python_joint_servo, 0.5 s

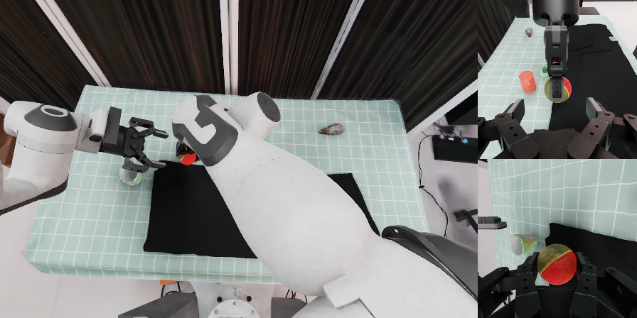R joints 46 24 -15 -118 71 139 -71, 497 155 129, -3 61 -79, 4 -79 -62, 44. L joints 34 16 -18 -129 -55 113 96, 495 219 165, 5 -83 -56, -100 -6 0, 78. Camera 210 3 864, 36 1 -93, 5 -100 1
right.servo_j([0.811, 0.426, -0.260, -2.056, 1.234, 2.431, -1.248])
right.gripper.move(0.044)
left.servo_j([0.601, 0.280, -0.310, -2.258, -0.964, 1.970, 1.680])
left.gripper.move(0.078)

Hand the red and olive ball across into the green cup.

right.gripper.move(0.003)
left.servo_j([0.530, 0.320, -0.338, -2.296, -1.045, 2.072, 1.715])
